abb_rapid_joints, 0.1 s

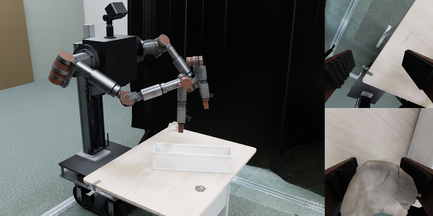R joints -31 99 58 -53 25 107 15, 476 -27 141, -1 0 -100, 50 -87 0, 59. L joints -125 -75 132 -115 -33 122 -101, 468 285 184, 16 0 -99, 55 -83 9, 72. Camera 1332 -1479 874, -53 78 -34, 83 56 0
T_ROB_R: MoveAbsJ [-31.4,99.4,58.0,-52.9,24.9,106.6,15.4], vmax, fine, tool0;
T_ROB_R: g_MoveTo 58.8;
T_ROB_L: MoveAbsJ [-125.2,-74.9,131.9,-115.4,-33.2,121.8,-100.7], vmax, fine, tool0;
T_ROB_L: g_MoveTo 72.0;

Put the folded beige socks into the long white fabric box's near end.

T_ROB_R: MoveAbsJ [-31.2,93.7,59.2,-60.8,28.1,112.4,14.8], vmax, fine, tool0;
T_ROB_R: g_MoveTo 55.5;
